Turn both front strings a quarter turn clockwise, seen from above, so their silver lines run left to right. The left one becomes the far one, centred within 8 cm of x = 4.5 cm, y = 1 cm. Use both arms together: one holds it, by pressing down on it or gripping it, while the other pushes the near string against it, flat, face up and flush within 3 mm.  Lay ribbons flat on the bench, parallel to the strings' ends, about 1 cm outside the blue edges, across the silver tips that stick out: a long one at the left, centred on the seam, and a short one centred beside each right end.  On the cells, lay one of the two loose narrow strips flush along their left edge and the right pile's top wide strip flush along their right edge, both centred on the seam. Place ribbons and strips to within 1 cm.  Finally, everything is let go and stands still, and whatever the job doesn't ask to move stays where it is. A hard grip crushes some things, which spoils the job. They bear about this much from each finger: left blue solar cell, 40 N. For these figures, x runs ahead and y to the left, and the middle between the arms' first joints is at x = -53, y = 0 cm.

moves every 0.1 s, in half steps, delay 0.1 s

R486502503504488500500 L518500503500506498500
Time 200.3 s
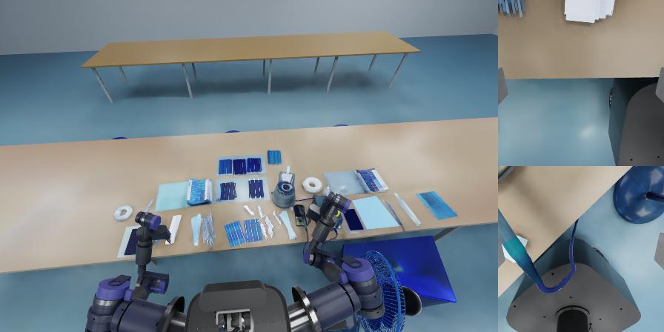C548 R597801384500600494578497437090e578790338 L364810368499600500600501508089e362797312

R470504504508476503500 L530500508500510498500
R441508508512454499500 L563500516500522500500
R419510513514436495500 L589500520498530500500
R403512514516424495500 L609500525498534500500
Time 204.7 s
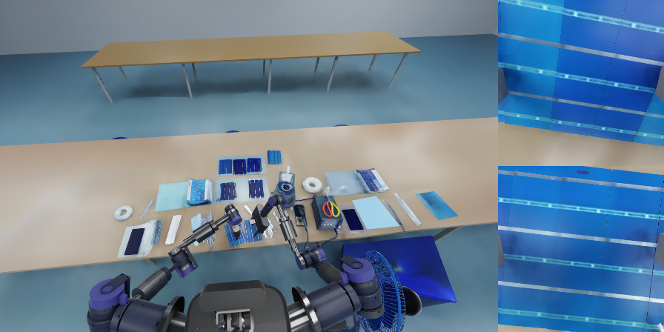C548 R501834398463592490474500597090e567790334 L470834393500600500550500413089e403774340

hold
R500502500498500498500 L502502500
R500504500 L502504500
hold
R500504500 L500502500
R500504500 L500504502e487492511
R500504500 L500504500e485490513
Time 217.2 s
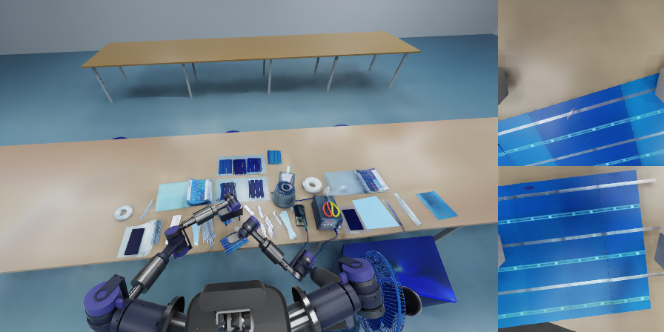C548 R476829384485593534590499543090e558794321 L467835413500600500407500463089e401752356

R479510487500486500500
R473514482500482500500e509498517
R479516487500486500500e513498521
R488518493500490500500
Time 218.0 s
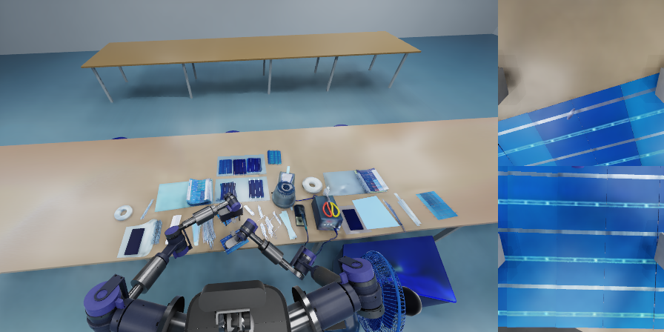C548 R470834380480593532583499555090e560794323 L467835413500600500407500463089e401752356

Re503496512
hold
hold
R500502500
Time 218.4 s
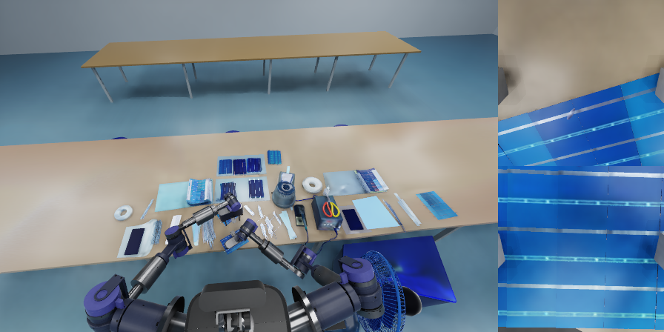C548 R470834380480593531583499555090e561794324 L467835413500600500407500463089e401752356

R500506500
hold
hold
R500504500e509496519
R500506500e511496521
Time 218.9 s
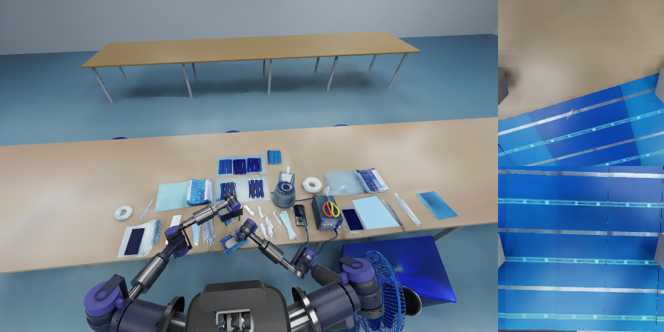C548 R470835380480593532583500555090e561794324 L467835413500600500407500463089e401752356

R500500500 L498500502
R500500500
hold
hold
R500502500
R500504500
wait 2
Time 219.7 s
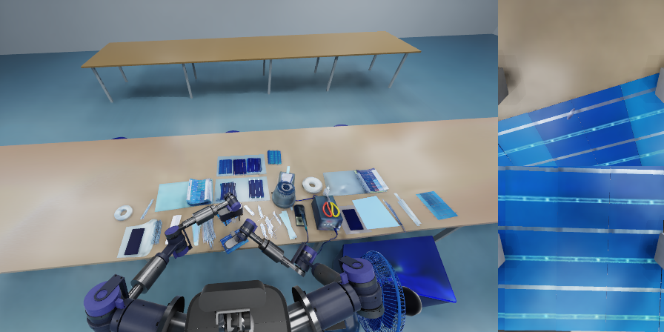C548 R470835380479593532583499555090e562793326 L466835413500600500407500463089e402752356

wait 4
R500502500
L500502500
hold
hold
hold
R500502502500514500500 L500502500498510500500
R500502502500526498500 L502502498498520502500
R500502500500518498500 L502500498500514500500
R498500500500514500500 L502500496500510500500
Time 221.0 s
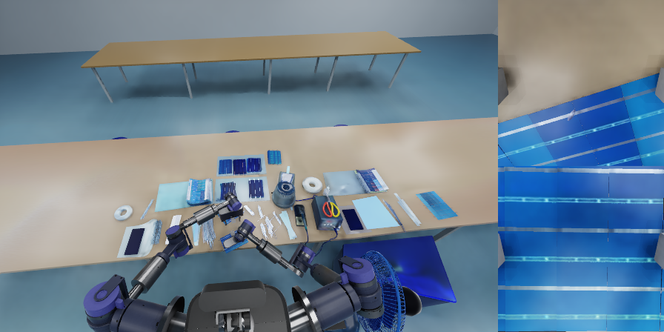C548 R470835381483592534589499546090e560793325 L467835413500600499404499471089e403752356

R500500502500520500500e489492507 L502502496500516500500
R500502500500520500500e491492509 L504502498500516500500
R500502502500518500500 L502502496500514500500
R500502502500520500500 L502500496500514500500
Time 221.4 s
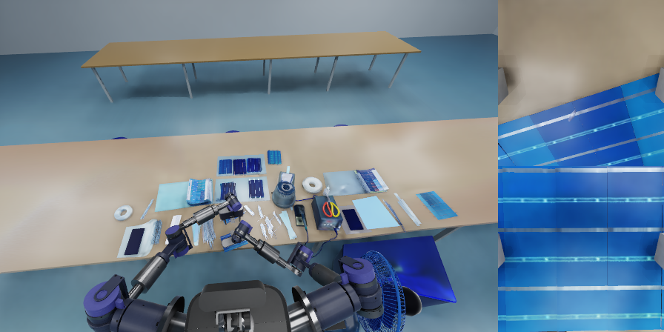C548 R469835381488592536594499534090e557791326 L467835414499600500402499480089e402751356

R498500502500520500500 L502502496500516500500
R498500500500512500500 L502502496498510500500
R498502500500512500500e495490516 L502502496498510500500
R498502500500518500500e491486519 L504502494500514500500
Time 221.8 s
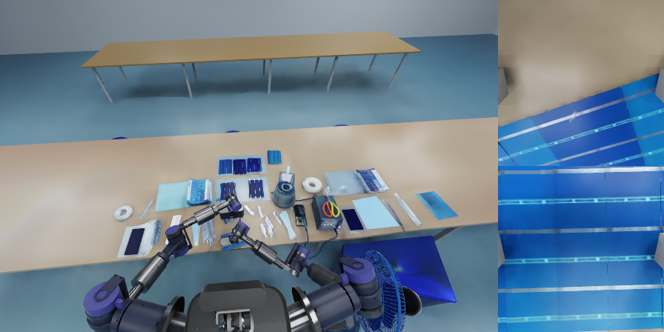C548 R469835382492592538597499523090e554790325 L467835413499600501401499489089e402751356

R500510498498526500500e485484517 L504502494500516500500
R496500504500520500500 L504502494498518500500
R496500502500520500500 L504502494498518500500
R496502500500520500500 L503510484496526502500
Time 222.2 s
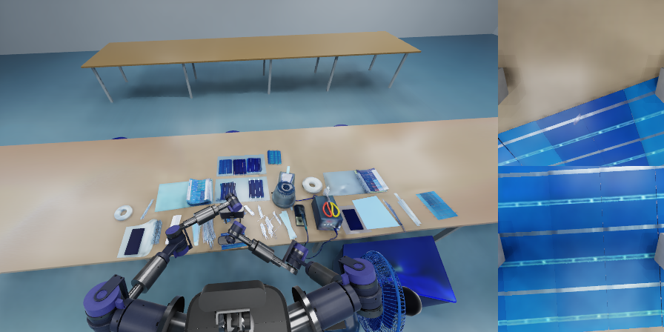C548 R469835383497592539600500508090e551788327 L468835413499600501400499498089e403751356

R498502498498512500500 L500502496500510500500
Re499494512 Le494494506
Re503496512 L498502498
hold
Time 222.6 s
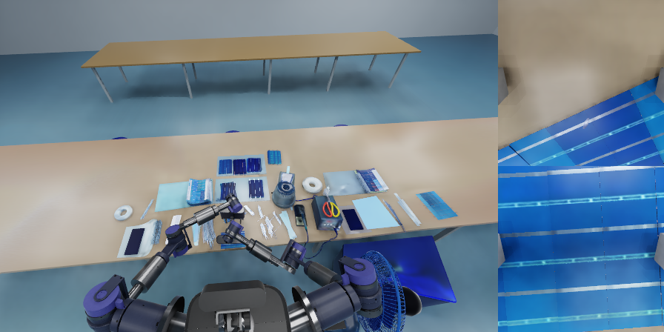C548 R468835383500592538600500501090e549786327 L468835413499600501400499505089e402751356

hold
L498502496
L498502496
L498504498
hold
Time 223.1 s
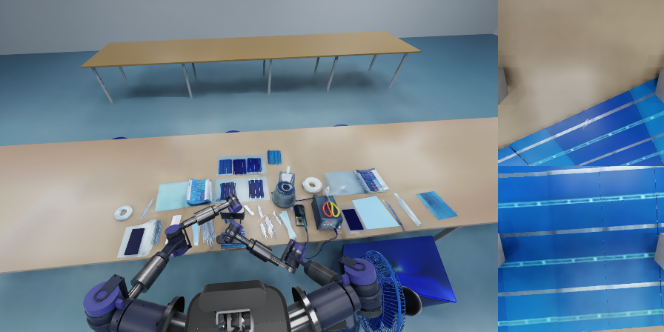C548 R468835383500592538600500501090e549786328 L468835413499600501400499505089e402750356

hold
L500474498
L500446498
L498466500
L498490502
hold
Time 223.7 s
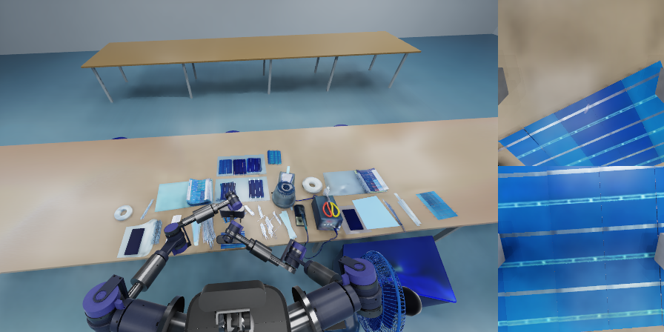C548 R468835383500592538600500501090e549786328 L469829412499600500400499506089e401748358

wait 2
R500502500 L504500500500490498500
L510500501500480496500
L520502497500458498500
L528504496498438500500
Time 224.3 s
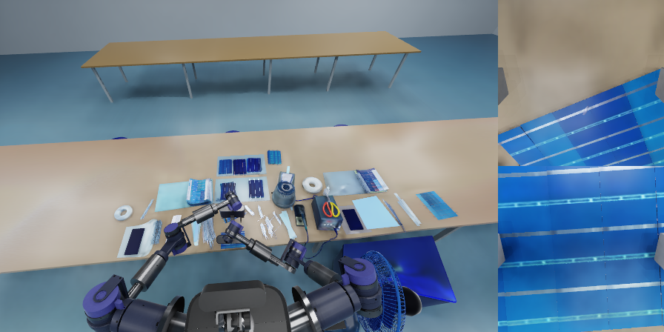C548 R468835383500593538600500501090e549786328 L470829411500600500400500493089e402749357

L532506496500436500500
L532508498500438500500
L522514497500458500500
L514518497500476500500
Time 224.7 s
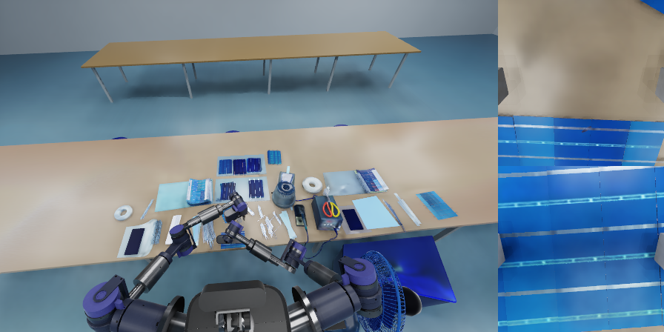C548 R468835383500593538600500501090e549786328 L476831410500600499414500449089e409749355

L506514498500488500500
L502510498498498502500
L500504502
hold
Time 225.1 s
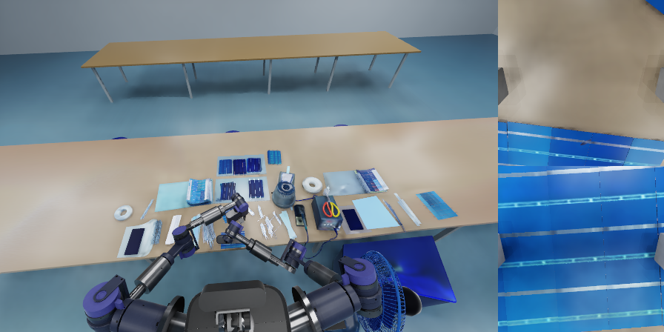C548 R468835383500593538600500501090e549786328 L477834410500600499418499442089e412749354

hold
R500500498
hold
L495498508502502498500
L491496515502504498500
L478494533500508498500
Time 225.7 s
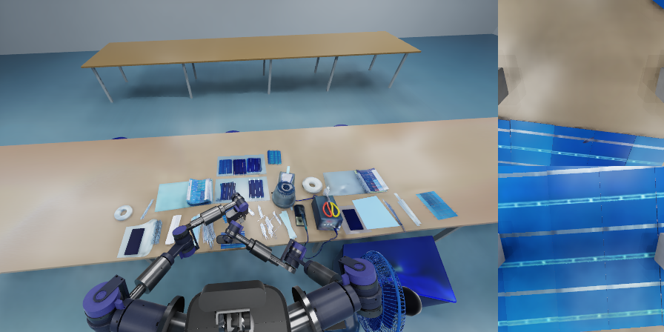C548 R468835383500593538600500501090e549786328 L477834411500600499418500443089e412748354

L471490548500512500500
L468490554500512500500
L475490550502512500500
L484500533502508500500
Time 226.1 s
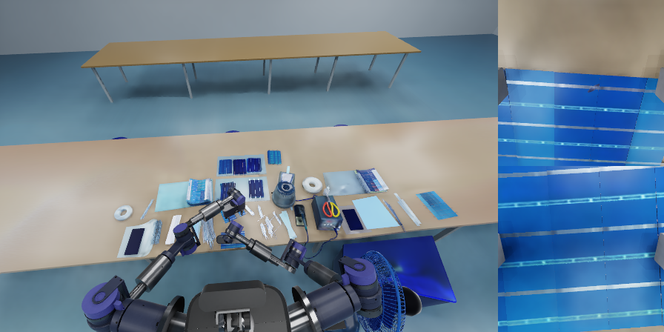C548 R468835383500593538600500501090e549786328 L470832421500600500413500451089e415744355

L489510519500504500500
L495510510
L502506502498500502500
R500502500 Le543482483
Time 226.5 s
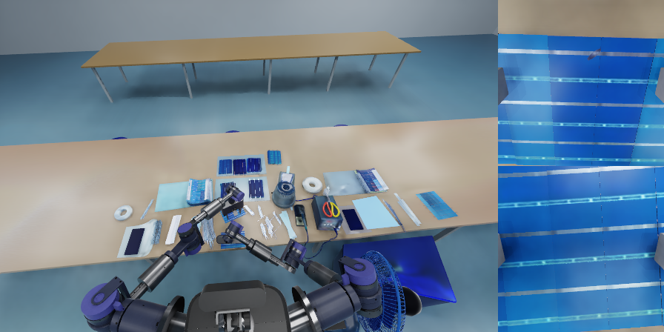C548 R468835383500593538600500501090e549786328 L468834425500600500411500454089e422740353

L506498498
hold
hold
hold
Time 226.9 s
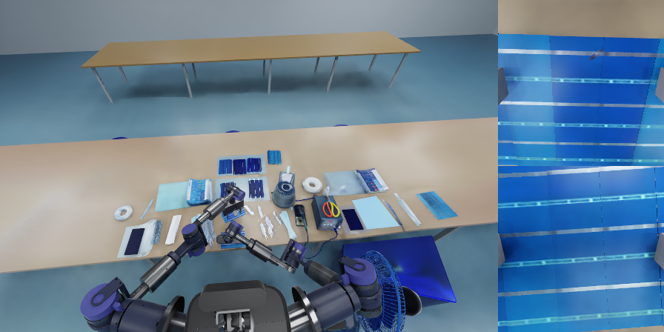C548 R468835383500593538600500501090e549786328 L468834425500600500411500454089e427738351

hold
hold
hold
L500502500
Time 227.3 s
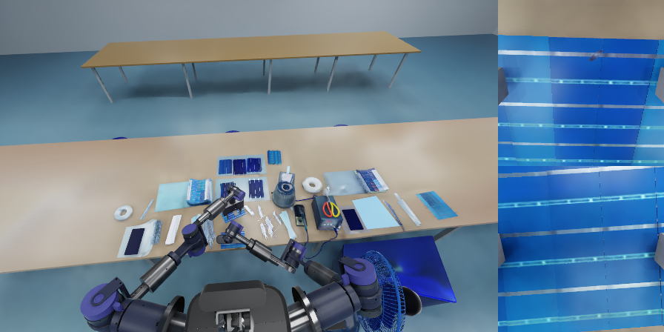C548 R468835383500593538600500501090e549786328 L468834425500600500411499454089e427738351

L500504500
L500504500
L500506500
L502506500
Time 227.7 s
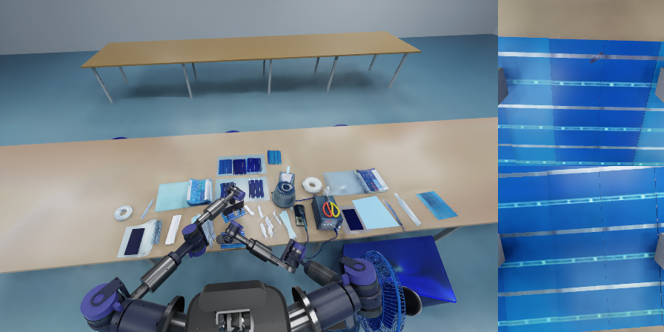C548 R468835383500593538600500501090e549786328 L469835425500600500411500454089e428738351

L500506500
hold
L500504500
L500504500
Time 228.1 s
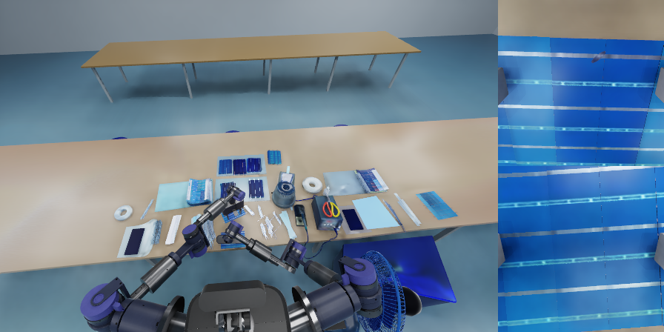C548 R468835383500593538600500501090e549786328 L469835425500600500411500454089e428738350

L500500500
hold
hold
hold
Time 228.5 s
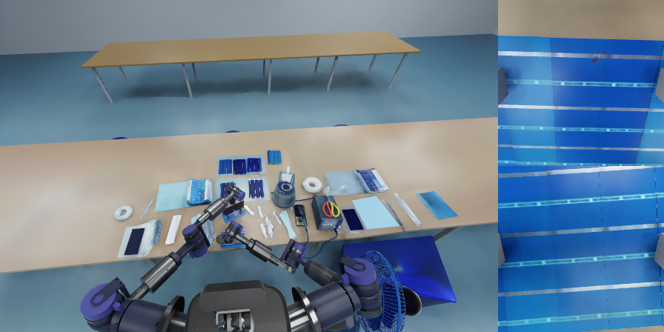C548 R468835383500593538600500501090e549786328 L469835425500600500411500454089e428738350

R502500498 L500502500
L500504500
hold
R500502500
hold
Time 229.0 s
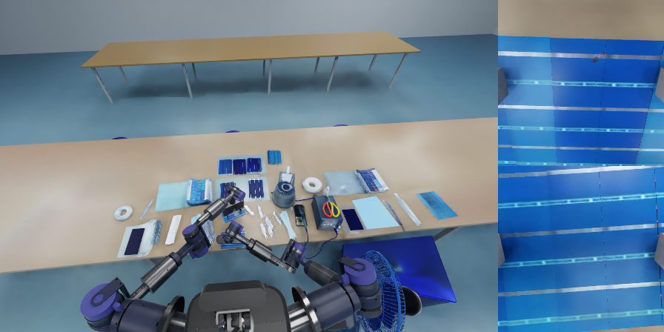C548 R468835382500593538600500501090e549786328 L469835425500600500411500454089e427739351

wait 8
R502502496 L495502490500508500500
R503502492 L489500479500516500500
R501502492 L486502477502518500500e384566528
R503502488 L470508476500520502500e415546514
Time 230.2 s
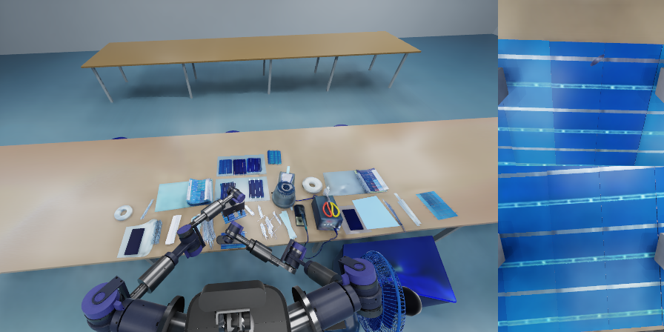C548 R468835382500592538600500501090e549786328 L469835423501600500408500461089e418744353

R503502484e509498515 L479504479500522500500
R503502488e509496521 L487504483500516500500
R503500492500502498500 L485502483500514500500
R503502488 L485502479500520500500
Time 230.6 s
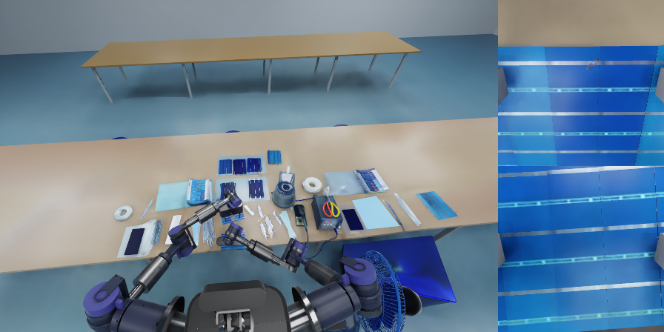C548 R469835380500592538600500500090e550786329 L466835418500600501403501475089e406751355

R503502486 L489502481500520500500
R503502488e509500513 L493502484500518500500
R503502486e511498515 L495502488500516500500
R505502486 L494500494500516500500
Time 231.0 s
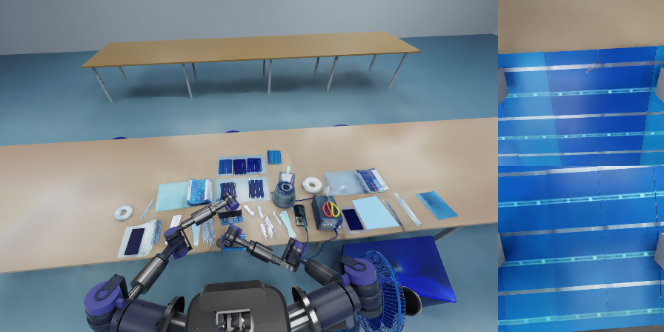C548 R469835377501592538600499499090e551786330 L464835415501600501401501489089e400754355

R503502492 L501500490500514500500
R500502502 L505500486500512500500
R500502504 L507500486500510500500
Re507494518 L505502492
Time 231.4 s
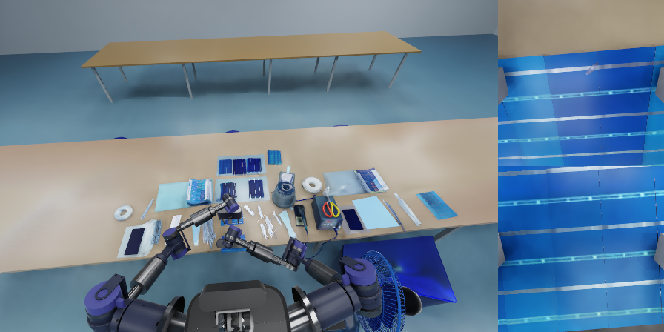C548 R469835376501592538600499499090e551786331 L464835412500600501400500499089e398755355

R502500506e507492522 L503502492
R501500510 L505500490500502500500
R499500510 L507500490
R499500510 L505500490498502500500
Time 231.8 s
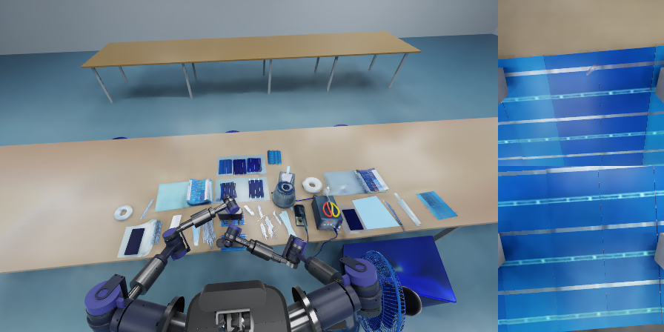C548 R469835377501593538600499499090e552785333 L465835410500600501400500502089e398756354

R501502510 L505500490
R500502506 L505500492
R500502506e507492518 L502500494500502500500
R502500506e507492520 L502500494
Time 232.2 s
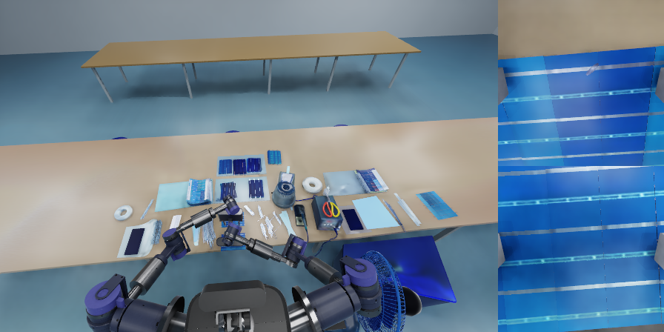C548 R469835379501593538600499499090e552784334 L466835409500600501400500503089e398756354

R501500508 L502500494
R502500506 L502502494
R500500504 L502502496
R500502504 L502500496500502500500
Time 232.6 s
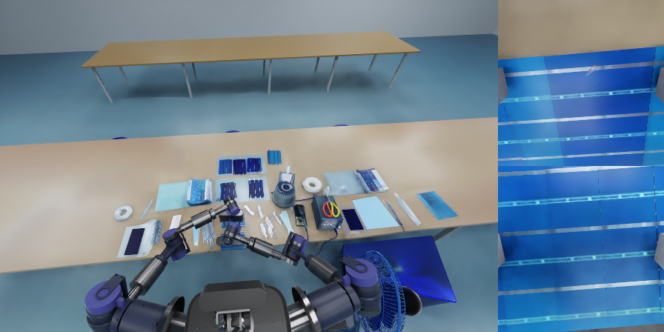C548 R469835380501593538600499500090e552783337 L467835407500600501400500504089e398757354

R502502506 L502500494
R502502506 L502500496
R500500504 L502500496
R502500506e505496512 L502500496
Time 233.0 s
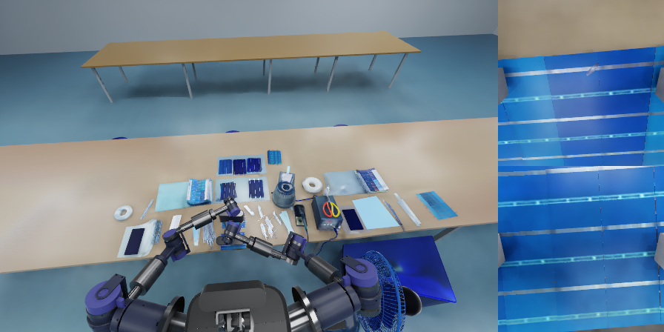C548 R469835381501593537600499500090e552782337 L467835406500600501400500505089e398757354

R502502506e507496513 L502500496
R502500506 L502500496
R500500504 L502500496500502500500
R502502506 L502500496
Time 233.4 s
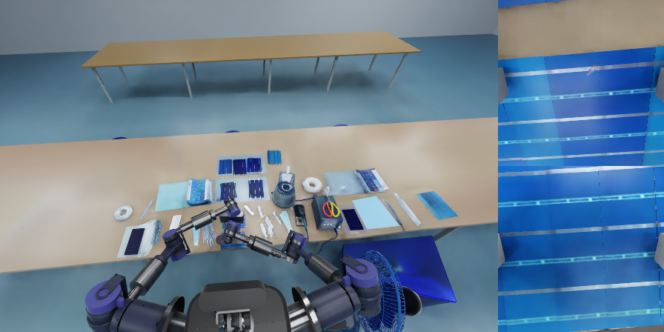C548 R468835382501593538600499500090e552781339 L468835406500600501400500505089e398757354

R502502504
hold
hold
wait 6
L498472500
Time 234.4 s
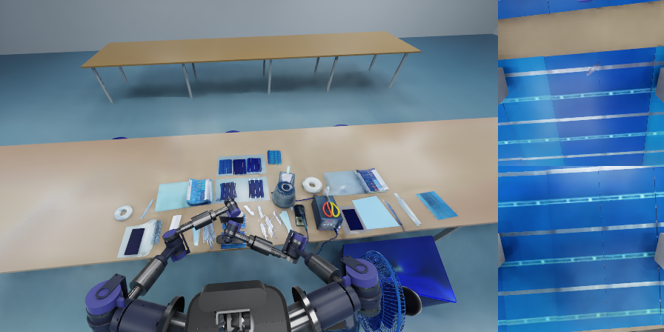C548 R468835382501593538600499500090e552781339 L468835405500600501400500505089e397757354

L498446500
L501464512500498498500
L502492524502496496500
L501506538502492498500
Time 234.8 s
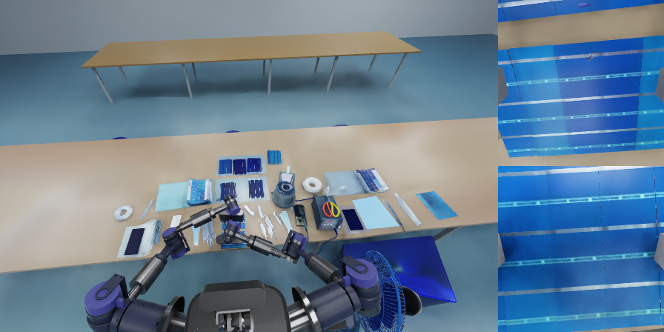C548 R468835382501593538600499500090e552781339 L468829405501600500400500505089e398755355

L503510552500490500500
L503512544500492500500
L504514530500494500500
L503514516
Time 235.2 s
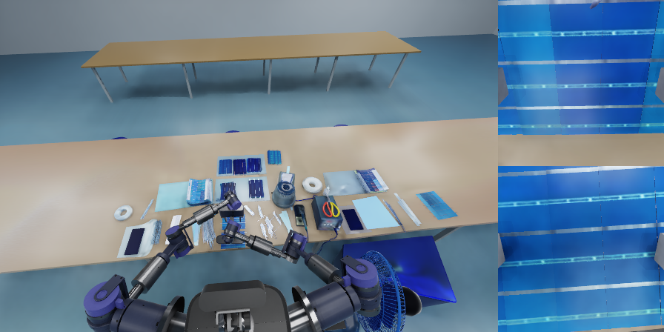C548 R468835382501593538600499500090e552781339 L468832414501600500400501499089e403752355

L502508504
hold
hold
hold
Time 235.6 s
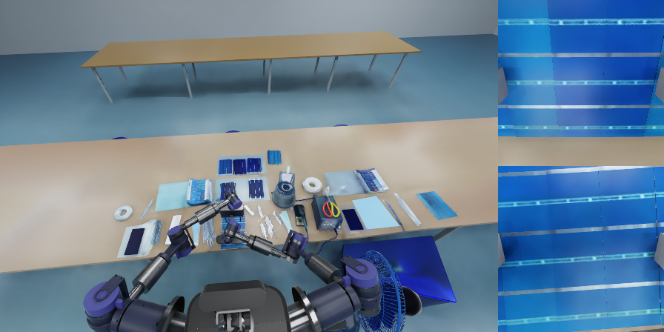C548 R468835382501593538600499500090e552781339 L468834415501600500400501498089e405751355

hold
L500500502
L500502500
L500504500
hold
L502502500
L500504500
L500504500
L500504500
L500500500
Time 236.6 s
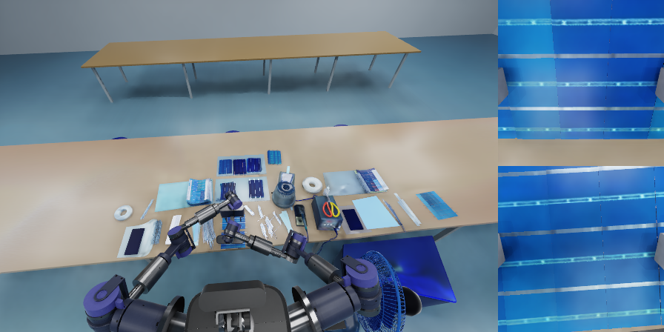C548 R468835382501593538600499500090e552781339 L468835415501600500400501498089e405751355

L500500500
hold
hold
L500502500
L500504500
L500504500
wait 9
R502500506
R501500510
R501500510500502500500
R501500510
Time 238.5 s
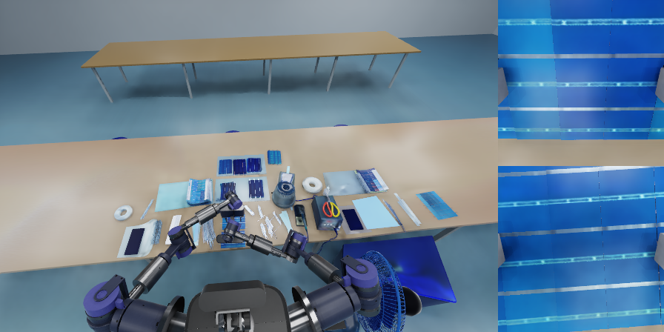C548 R468835383501593538600499499090e552781339 L468835416501600500400501497089e406751355

R503500510
R501500508500502500500
R502502506
R502502504 L500500500
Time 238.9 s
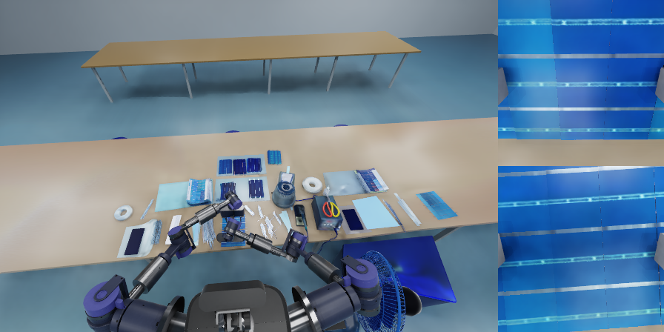C548 R469835385501593538600499498090e552780340 L468835416501600500400501497089e406751355

R500500504
R500500504
R500500506
R500500506
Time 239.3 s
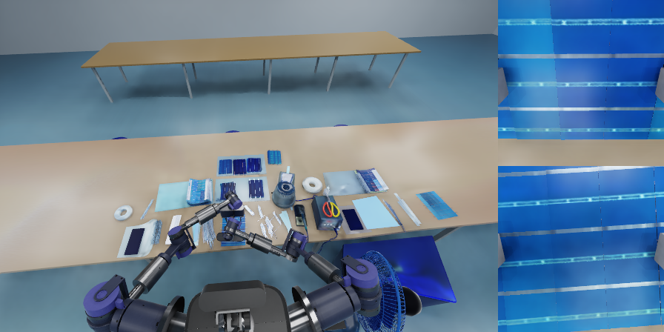C548 R469835386501593538600499498090e552780340 L468835416501600500400501497089e406751355

R500500504
R500500504
R500500504
R498500502
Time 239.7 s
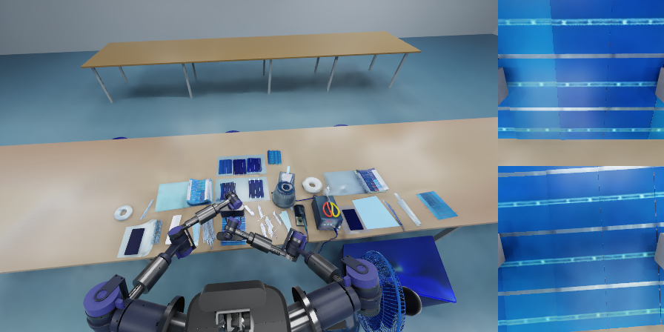C548 R469835387502593538600499498090e552780340 L468835416501600500400501497089e406751355

R498500502
R496500502
R494500502 L500502500
R494500500
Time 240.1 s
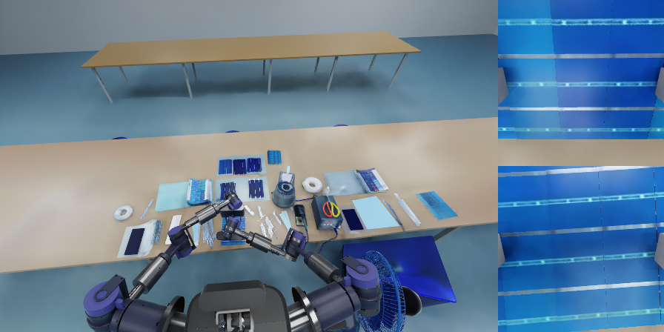C548 R468835387502593538600499497090e551779341 L468835416501600500400501498089e406751355

hold
hold
hold
L500502498
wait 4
R502472504 L500474500
R501444510 L498446500
